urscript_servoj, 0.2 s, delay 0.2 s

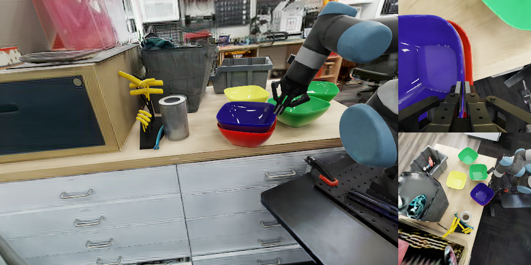R joints -202 -109 150 -140 -70 25, 357 93 127, 27 26 -92, -65 -66 -38, 3. Camera -99 562 397, 81 -32 -48, -40 -91 -8
servoj([-3.5255, -1.8965, 2.6103, -2.4457, -1.2138, 0.4286])
rq_move(246)

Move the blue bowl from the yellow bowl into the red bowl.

servoj([-3.5220, -1.8515, 2.6302, -2.5069, -1.2174, 0.4218])
rq_move(150)
